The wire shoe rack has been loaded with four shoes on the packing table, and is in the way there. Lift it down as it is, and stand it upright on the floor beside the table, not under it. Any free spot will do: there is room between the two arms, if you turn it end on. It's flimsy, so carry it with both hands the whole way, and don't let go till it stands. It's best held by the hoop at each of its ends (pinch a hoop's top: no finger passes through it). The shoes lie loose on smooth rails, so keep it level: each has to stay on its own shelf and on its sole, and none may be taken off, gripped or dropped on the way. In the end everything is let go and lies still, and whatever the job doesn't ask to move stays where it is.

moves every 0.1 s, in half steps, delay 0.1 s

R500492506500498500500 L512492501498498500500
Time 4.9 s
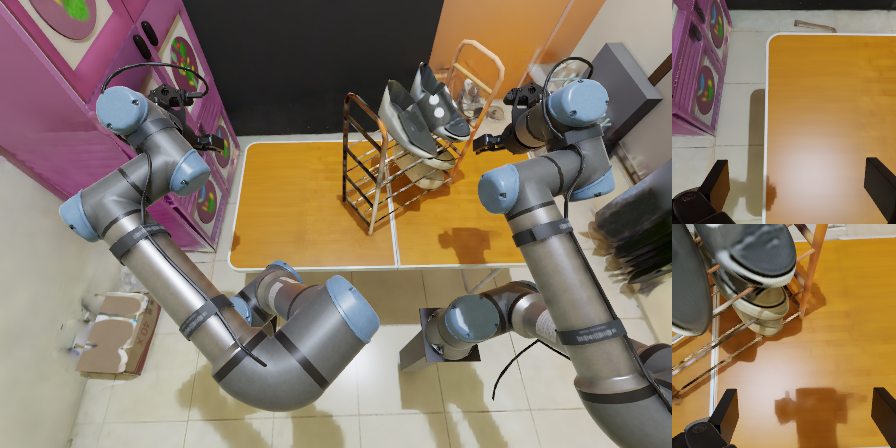C561 R598665393501589546600499499087 L411661392499586550600499503088

R503484510500496500500 L524486502496496498500
R504460526502490500500 L559466508492490497500
R507444536502484500500 L581454510490486497500
R508424552502480502500 L613438516486482495500
R508420560502478502500 L625436515484480495500
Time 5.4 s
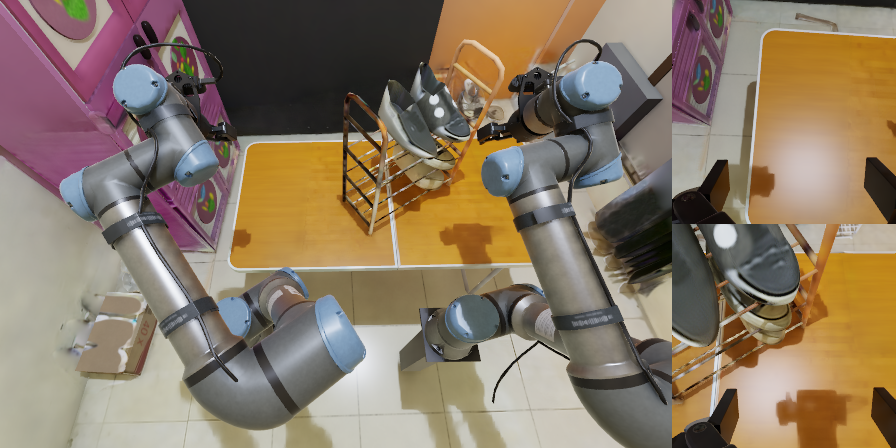C561 R599657398498588547600499506087 L422654393497589545599498510088

R507418570502476502500 L638434518481478493500
R505422574502476500500 L640440518482478495500
R506428580502476500500 L642444520481480493500
R506432584502476502500 L644448520482480495500
R505442590502476502500 L644454520481478493500
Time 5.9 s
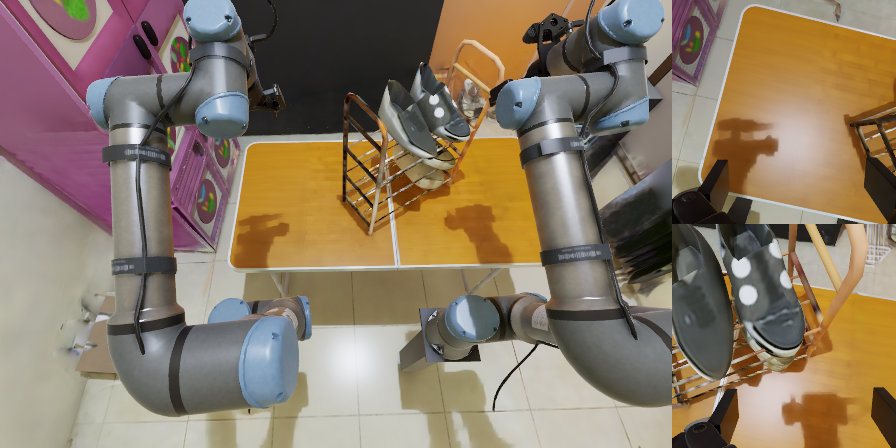C561 R600639414488587547597500524087 L453640397495595532596496527088

R503448594502476502500 L646456522482478495500
R499462598502476500500 L648464521481478493500
R499468602502476502500 L650466521484478495500
R496482607502476502500 L650474521484478495500
R496490607502476502500 L650476523482478495500
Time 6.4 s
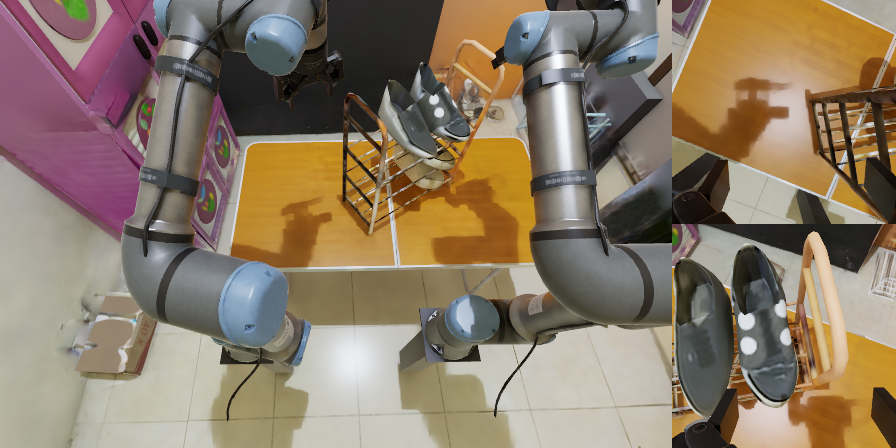C561 R600629436478586546591500542087 L486631402495598517590497544088

R495502597502478500500 L638486522484480495500
R494508587502480500500 L626490519486482495500
R494510561502486500500 L587498512490488497500
R497508542502490500500 L561498510492492497500
R499504518 L524502504
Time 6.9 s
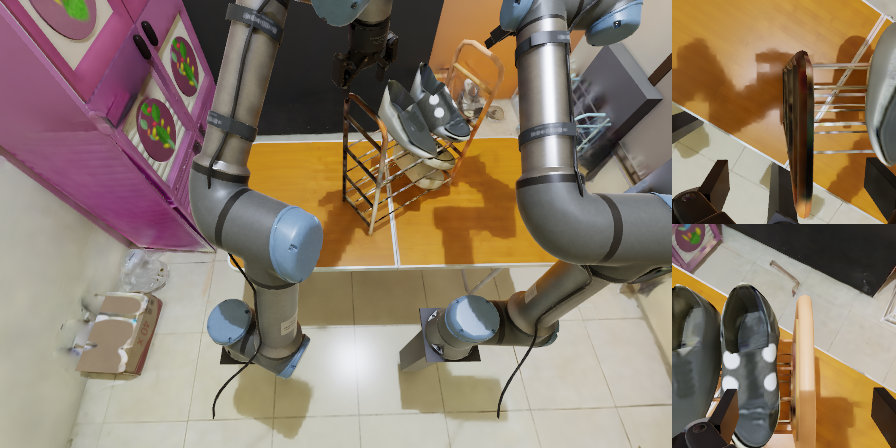C561 R599629455471585543583500555087 L513628406497600505583500556088

R501502510 L512500503
hold
hold
hold
hold
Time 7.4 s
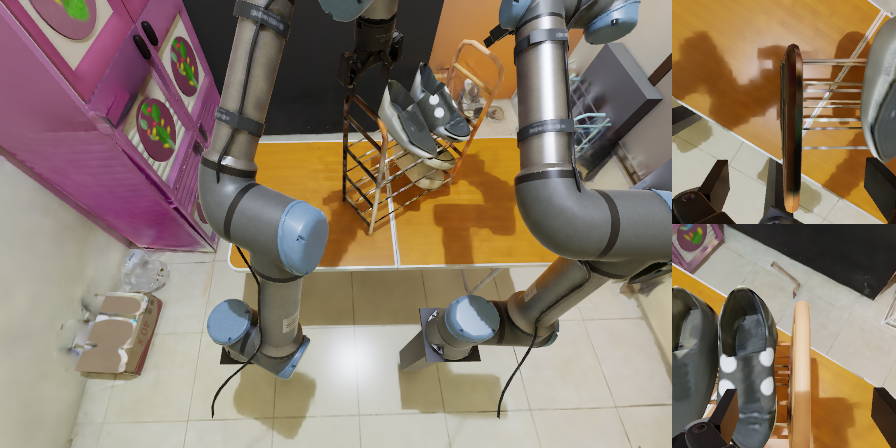C561 R599630457471585543583500557087 L515628406497600504582500557088

R498506506500500500490 L500508504498500498491
R497510512500500500490 L499516508496500498491
R490530523500502500476 L499542508492500495476
R482546529498502500485 L498558504487500491485
R478560532498502500471 L502572498485500489470
R478560532498500500484 L504568494485500489485
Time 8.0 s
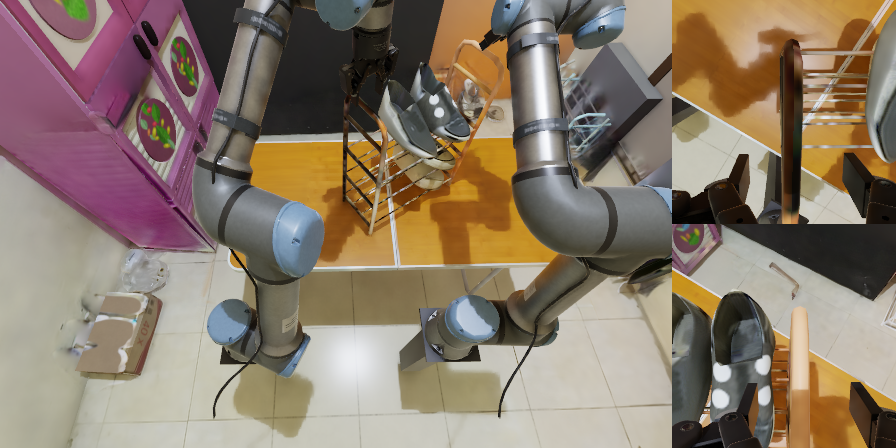C561 R597635461471585544583500556062 L515637408501600498582500557063

R484548523500500500471 L504552494489500491471
R489532515500500500485 L500534496491500493485
R496514504500500500460 L500512498496500496460
R498506502500500500467 L500504498498500500466
R500502500500500500468 L500498498500500500468
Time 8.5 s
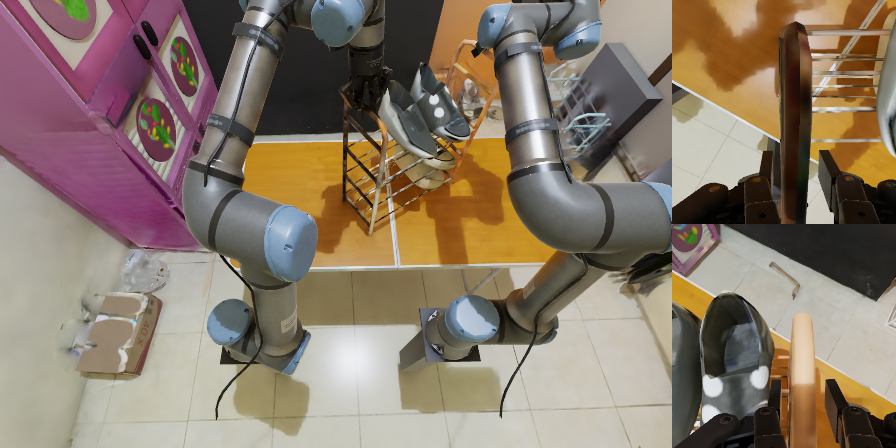C561 R595643465471585544583500556024 L516646407507599490583500556025

R500502500500500500483 L500500500502500500484
R498502500500500500483 L500500500502500500485
R498502498498500500483 L500500500500500500485
hold
hold
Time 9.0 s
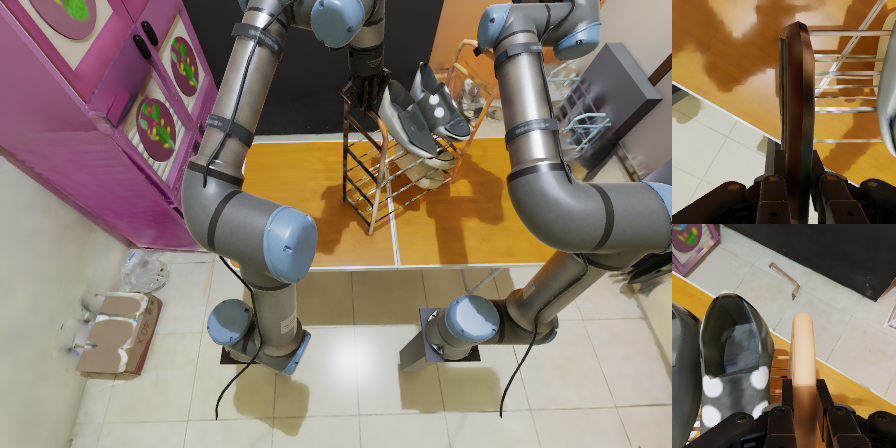C561 R595643465471585544583500556017 L516646407506599491583500556016

hold
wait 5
R500490500 L500488500
R500480500 L500476500
R500458500 L500458500
R500442500 L500446500
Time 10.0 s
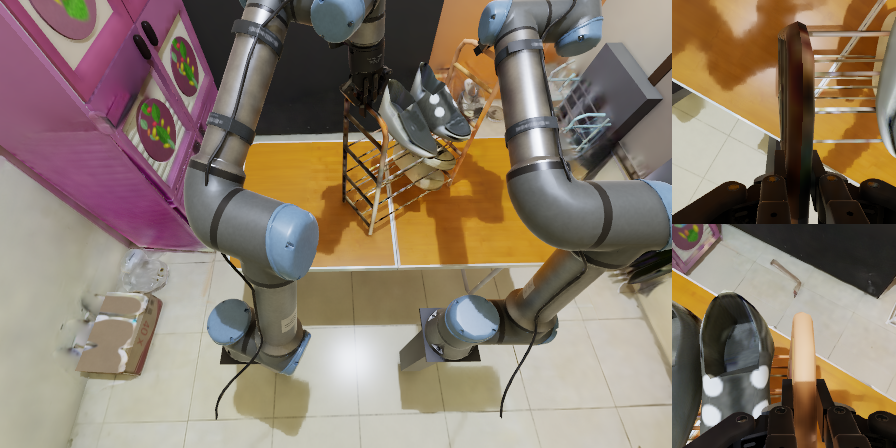C561 R595642465471586542583501556017 L516643407506599490583500556016

R500446500 L498454500
R500462500 L498468500
R500482500 L498486500
R500488502 L498492500
R500494500
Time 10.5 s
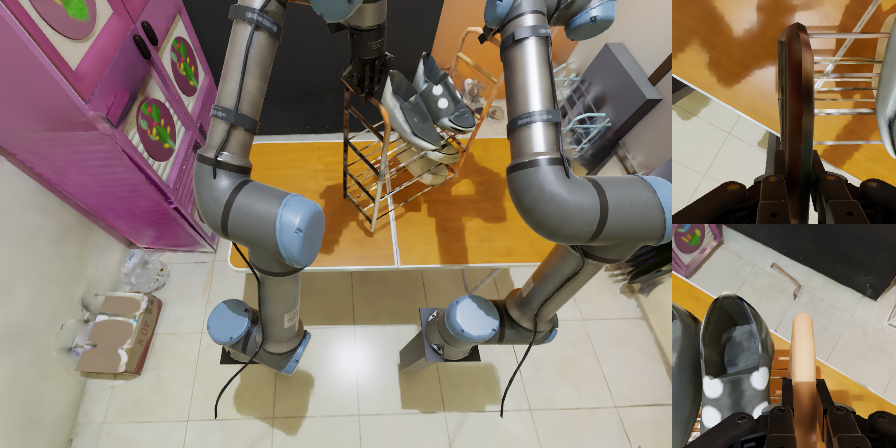C561 R595634465471586542583501556017 L516636407506599490583500556016

R500494500
R500494500
R500492500
R500494500
R500494500
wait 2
R496496496 L494498496
R491496493 L489498493
R479496481 L477498482
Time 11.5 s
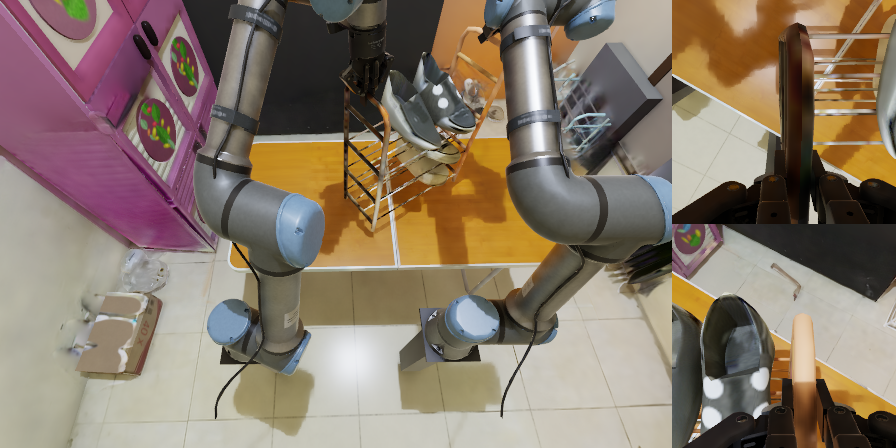C561 R594634465471586542583501556017 L515636406506599490583500556016

R470496472 L466498474
R455496459 L451498461
R447496454 L443496456
R432496441 L429496439
R421494434 L421496430
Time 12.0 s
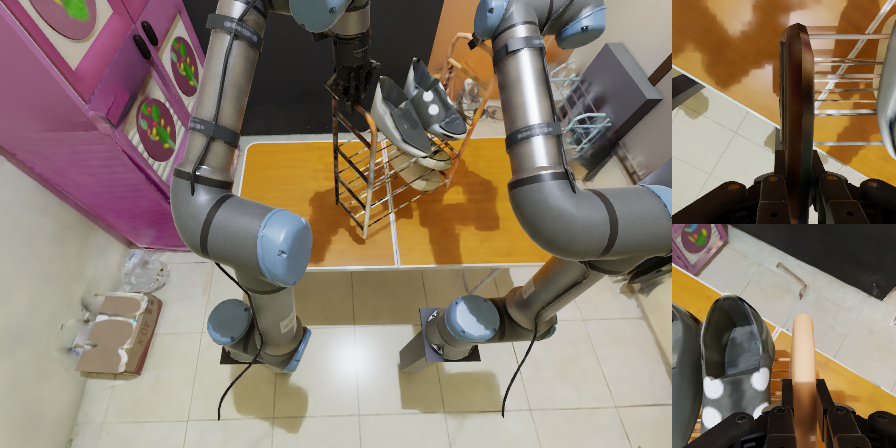C561 R585634457471586542583501556017 L506636399506599490583500556016

R408496422502496500490 L415498406502496500490
R402494417502492500490 L416498394502492500490
R397496413502486500490 L423498375500486500490
R400496415502484500490 L432498369500484500490
R402498417502478500490 L452500357500478500490
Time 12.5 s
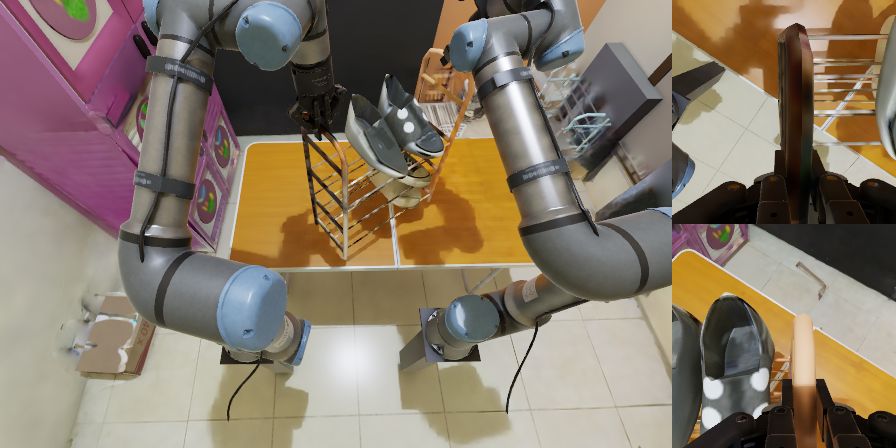C561 R564633440468586541579500561017 L488636377507599491579500561016

R406498419502476500490 L465500352500474500490
R412496420500470500490 L485498347500468500490
R416498422500468500490 L497498346500468500490
R420498422500464500490 L513500347500466500490
R424500421500464500490 L521500348498466500490
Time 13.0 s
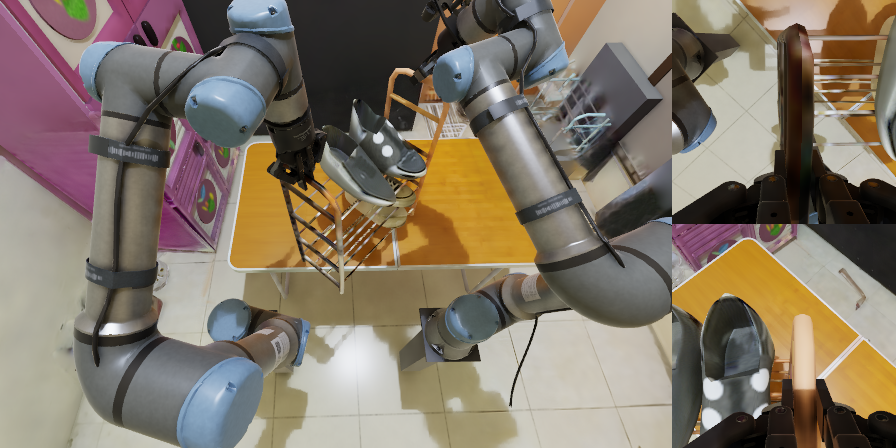C561 R543633421460585533564500577017 L483636343509599493564499577016

R432498421500466500490 L532502357498466500490
R436498424502468500490 L534500367500468500490
R445498428502472500490 L536502381500470500490
R451500431500472500490 L534500391500472500490
R457500435500476500490 L533500403500476500490
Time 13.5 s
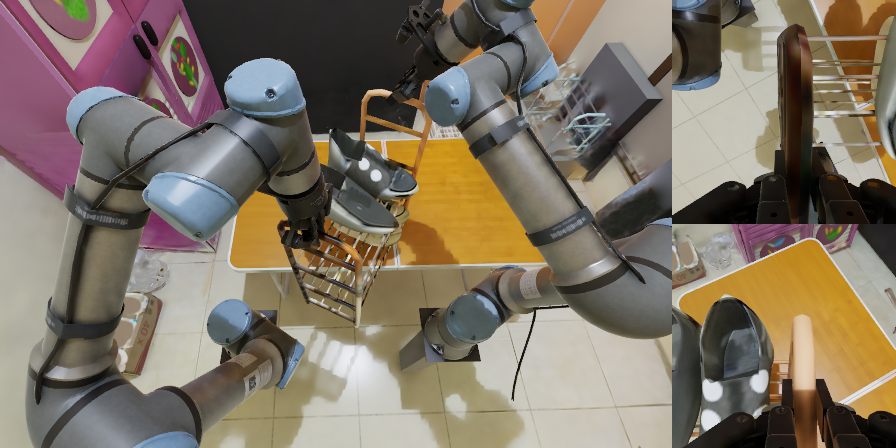C561 R527633404453585522542500591017 L490636313511599496542500591016

R459500435500476500490 L533500407500478502490
R461500433502480500490 L532500409500480500490
R465500430500480500490 L534502411498480500490
R465498428500480500490 L532500409498480500490
R467498426500480500490 L534500409498480500490
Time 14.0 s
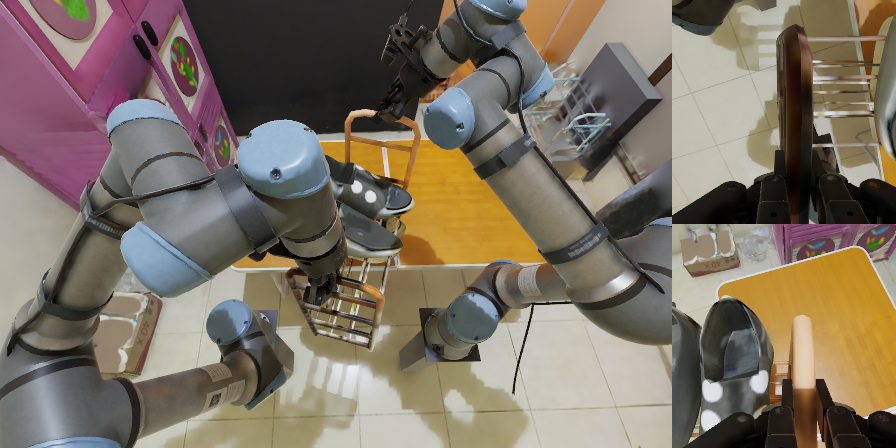C561 R518633389449585513526500597017 L497636293511599497525500597016

R466500418502480500490 L533500403500480500490
R468500412502480500490 L533500401500480500490
R467500404500482500490 L531498396500482500490
R469500400500482500490 L528498392500482500490
R472500394500486500490 L524498388500486500490
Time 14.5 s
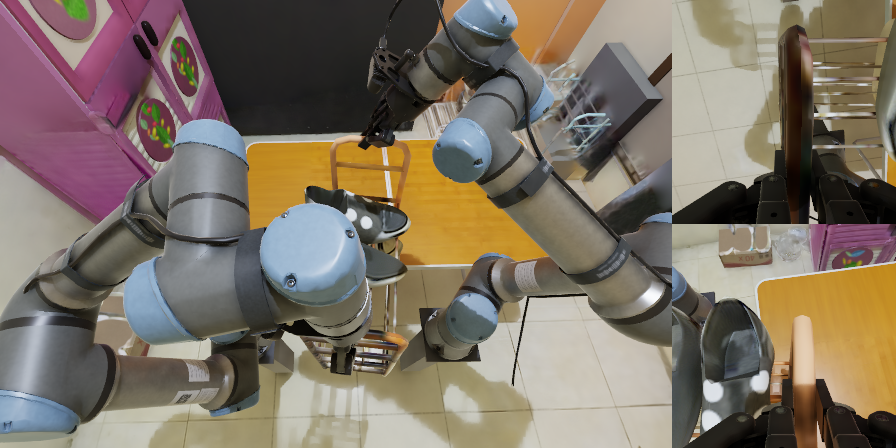C561 R510633369448585505510500599017 L505636271511599499510500600016

R474500392502486500490 L522500388500486500490
R481500401500492500490 L515498399498492500490
R486500411500494500490 L509500409500494500490
R493500430 L503498428
R494500440 L502500438
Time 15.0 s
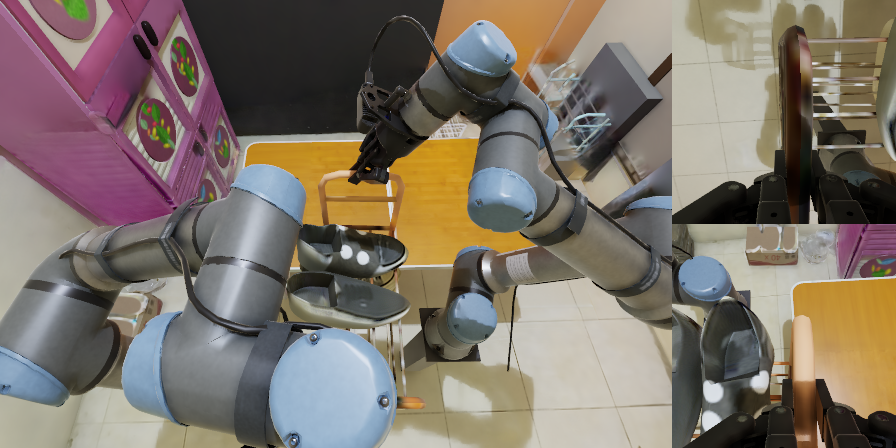C561 R505633347448585501502500600017 L508636248511599500501500600016

R497502458 L501498456
R497500464 L501498464
R500500478 L500498476
R499500484 L501498484500498498490
R500502494 L499500492
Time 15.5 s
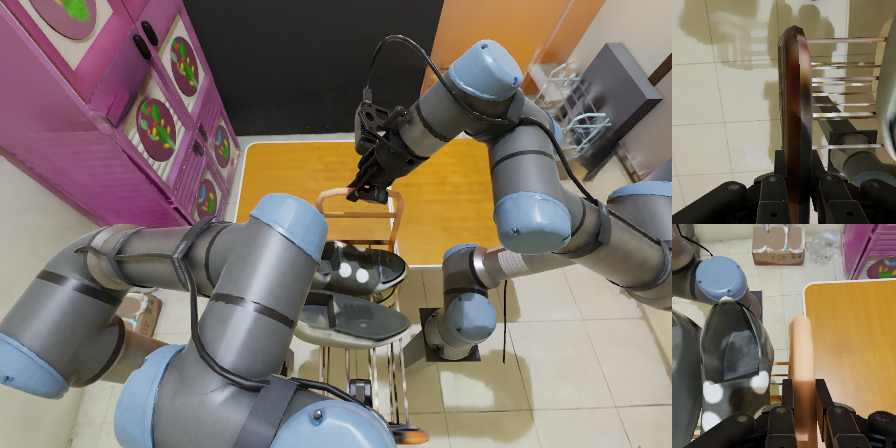C561 R505633338448585501502500600017 L508636239511599500501500600016

L502500496
hold
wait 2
R502508500 L500508498
R500516500 L500516498
R500538498 L500538498
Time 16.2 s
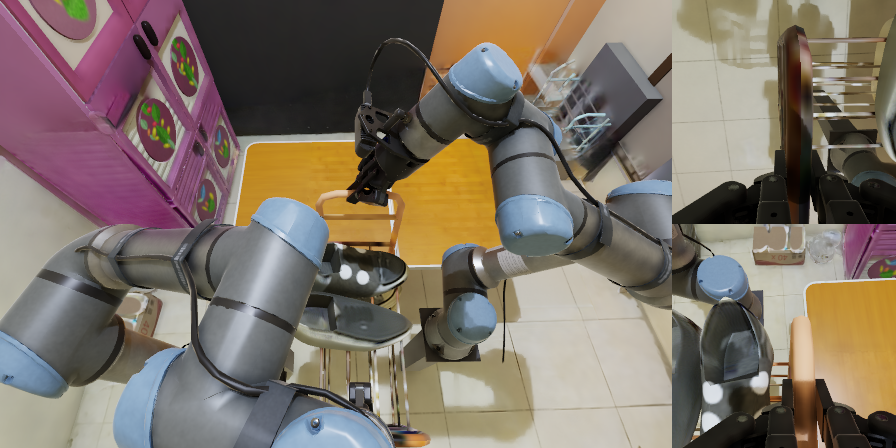C561 R505634337448585501502500600016 L508637239512599501500499600016

R500552498 L500552498
R502582496500498500490 L502582496
R502598496 L502598496
R497626492500496500490 L503624492500498500490
R493636490500496500490 L507636491500496500490
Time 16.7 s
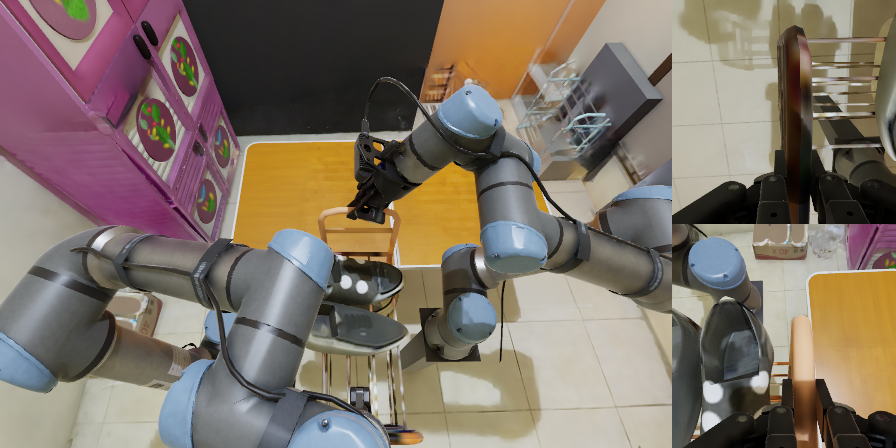C561 R505650337448585500501500600017 L509653238512599501500499600016

R487650489500492500490 L511650489498492500490
R485652487500490500490 L513652489498492500490
R483654485500488500490 L515654487500490500490
R481652483500490500490 L517652487500490500490
R477652482500488500490 L519656487500488500490
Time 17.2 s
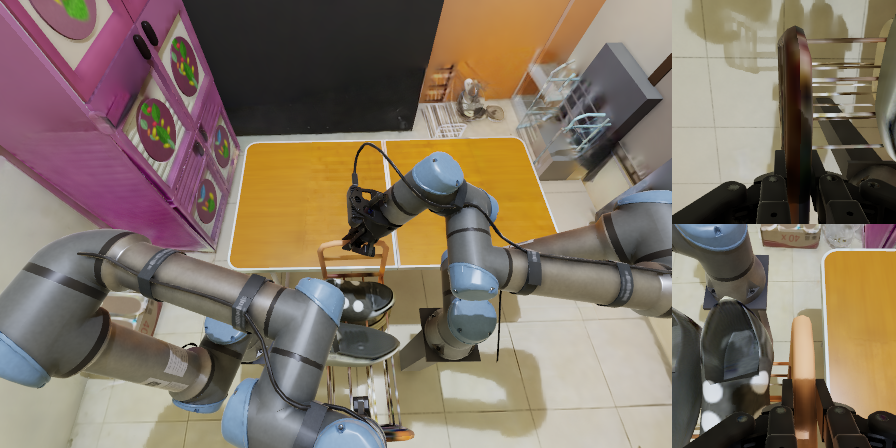C561 R502684334448585497494500600017 L512687236512599501494500600016

R475654482500488500490 L519656487500486500490
R472654480500484500490 L519656487500486502490
R470656478500484500490 L521654486500486502490
R470654478500484500490 L521654486500486500490
R470654476500486500490 L521652486500484500490
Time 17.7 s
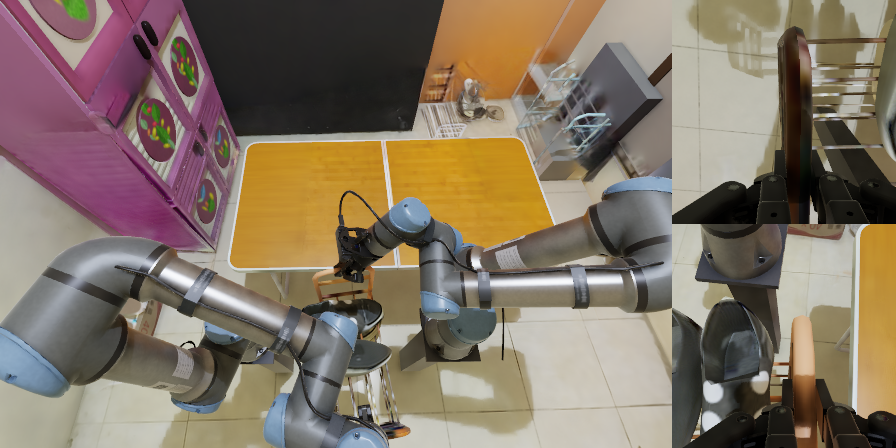C561 R496719329448585491483500599016 L517722233511599502483500599016

R472644478500486500490 L519646491500486500490
R474638480502486500490 L517636491498486500490
R477624482500488500490 L514624493500488500490
R479618481500488500490 L513616491500488500490
R481610483500490500490 L512610493500490500490
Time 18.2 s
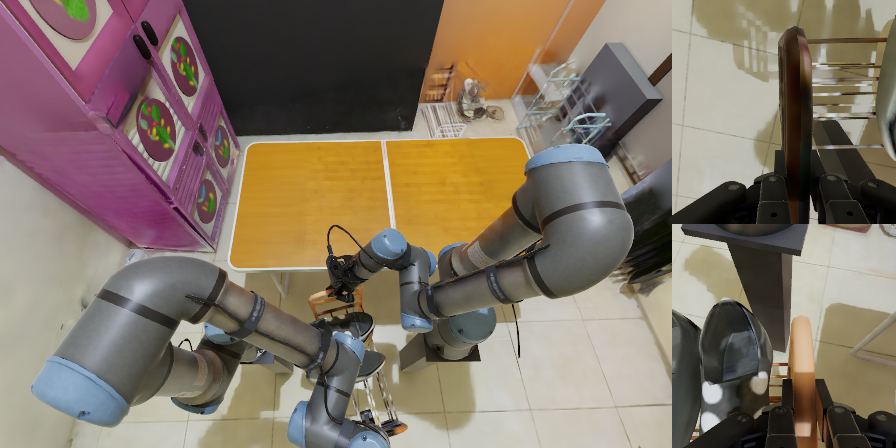C561 R490751325449585486473500596016 L521753231511599503472500596016

R483608483502490500490 L512608493500492500490
R483606485500492500490 L510606493500492500490
R483608485500490498490 L510606493500492502490
R483612485500492498490 L508610495500492500490
R485614485502492500490 L506614494500492500490
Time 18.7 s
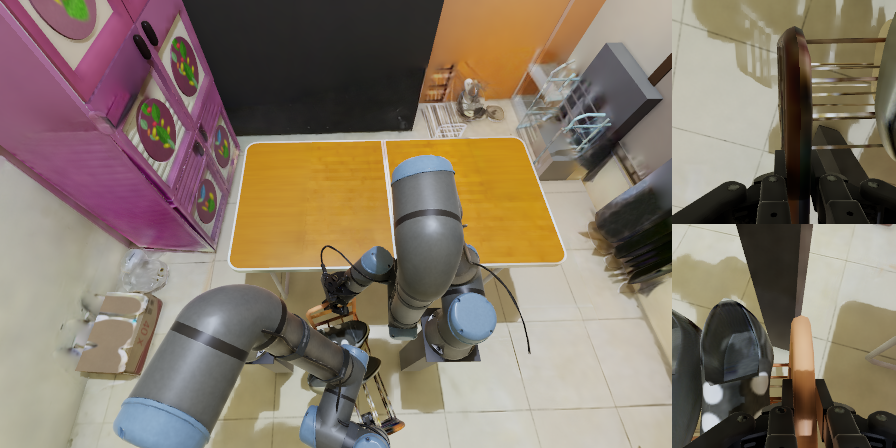C561 R485775321451585482466500594016 L523778230511599504466500594016

R487616487500494500490 L506614494500492500490
R487612489500494500490 L504612496500494500490
R489606489500494498490 L506604496500496500490
R491598491 L504598496500496500490
R493584492 L504584496
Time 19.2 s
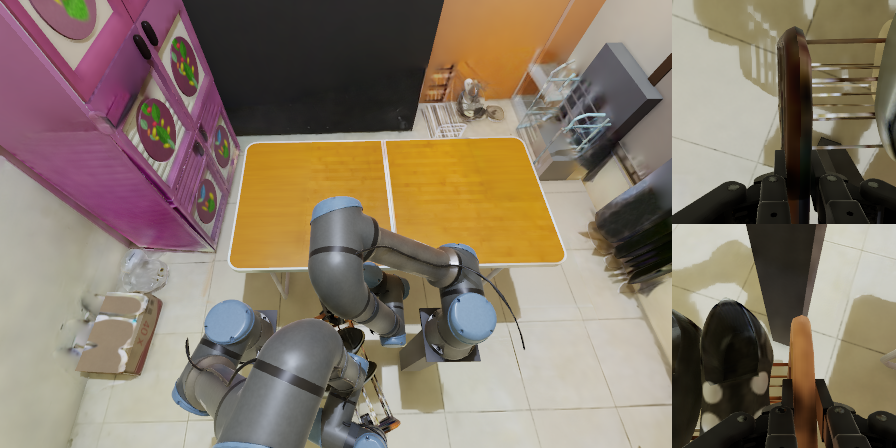C561 R482800318452585480462500592016 L525803229511599505461500592016

R496574494500498500490 L502574496
R498558496 L500558498
R500550498 L500548496
R500532498 L500532498
R500522498 L500522498
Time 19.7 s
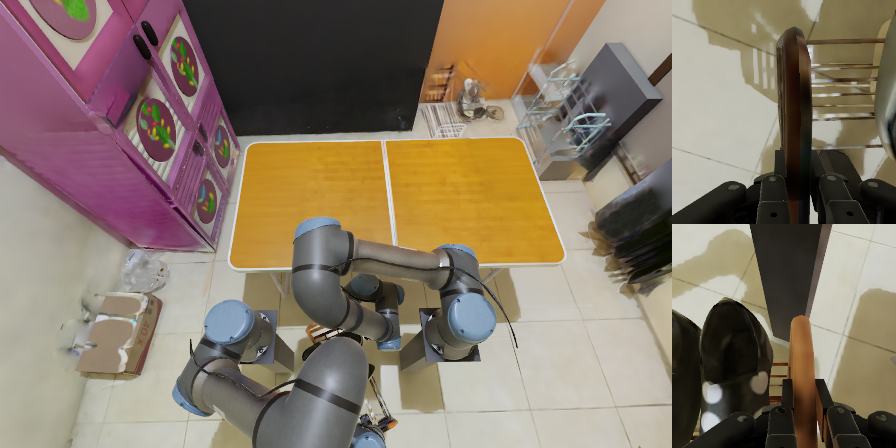C561 R481814317452585480461500592016 L525817229510599505460499592016

R500508500 L500508498
R502504500 L500504498
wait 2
R502502500 L502502498
R502504500 L502502498
R502504500 L500504498
R502504500
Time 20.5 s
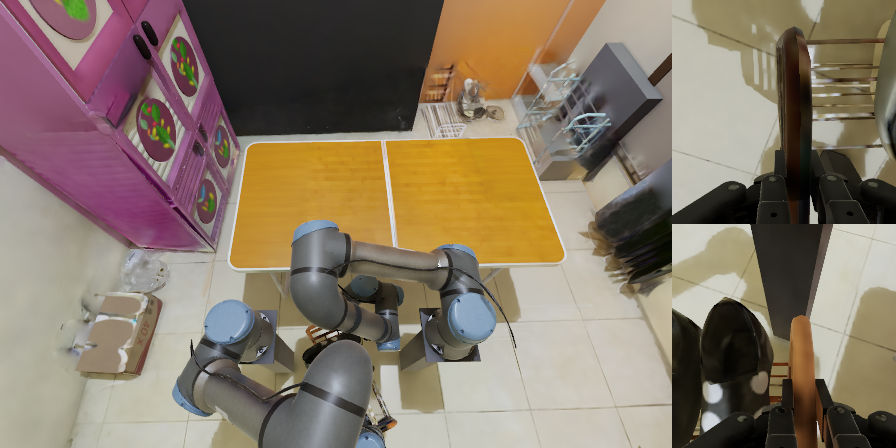C561 R481816317452585479461500592016 L525819229510599505460499592016

L500504498
R500504500
R500504500 L500504500
R500504500
R502504500 L502504498
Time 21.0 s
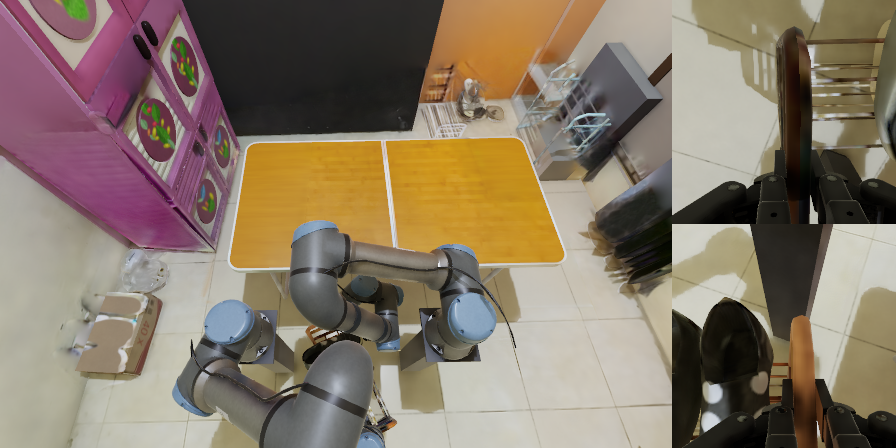C561 R481817317452585479460500592016 L525820229510599505460499592016

R502504500
R502506500 L502504500
R502506502 L500504500
R500500500 L500500500
R500500500500500500490
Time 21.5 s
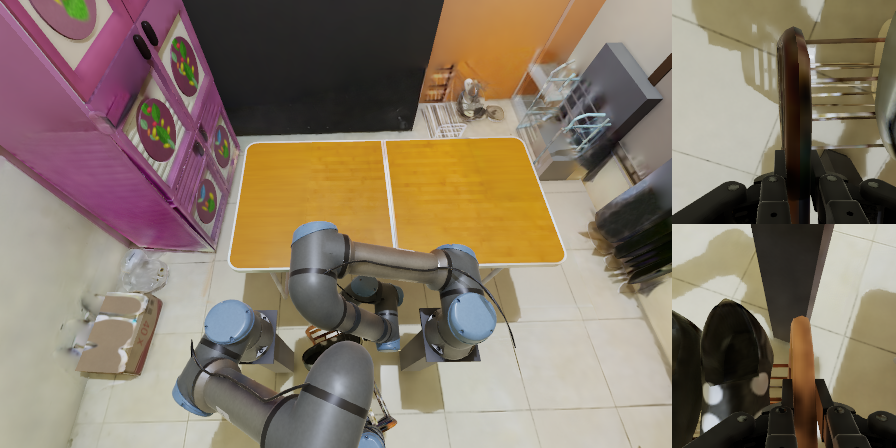C561 R481817317451585479460500592016 L525820229510599505460499592016

R502498500
hold
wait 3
R502500500 L502502502
R504502500 L504502502
R508504503 L508504503
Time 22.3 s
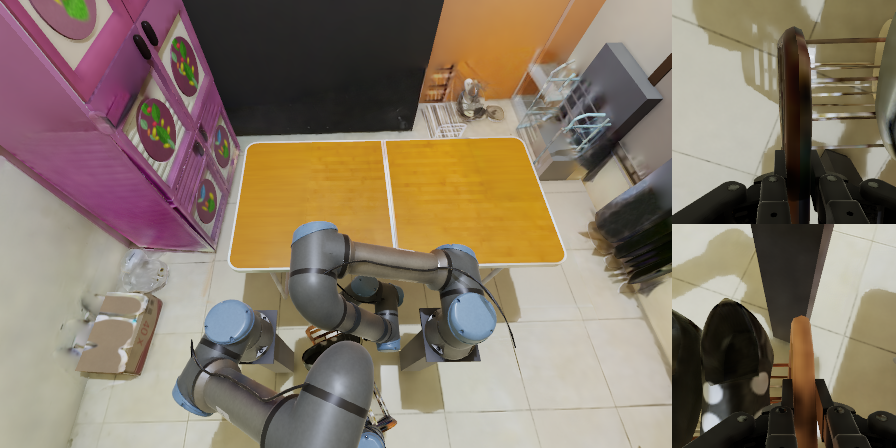C561 R481817317451585479460500592016 L525820229510599505460500592016

R510504503 L510504505
R508502503 L508504505
R508502503 L508504503
R508502503 L506504504
R510504505 L508506505
